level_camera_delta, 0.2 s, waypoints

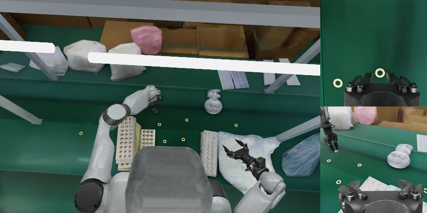R 429 1057 263, -33 57 75, 92 1 39, 89. L -25 1265 568, 6 100 0, 1 0 100, 34. Camera 1280, 1 90 43, 100 -1 0

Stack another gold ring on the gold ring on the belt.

L500507501500500500498
